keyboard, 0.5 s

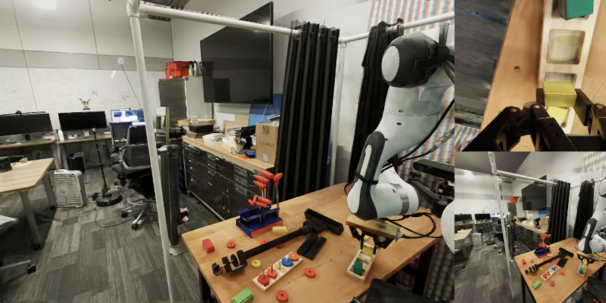R 508 553 707, 10 99 9, -73 2 68, 32. Camera 606, -1 24 97, 100 2 0

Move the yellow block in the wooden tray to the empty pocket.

> f7 x32
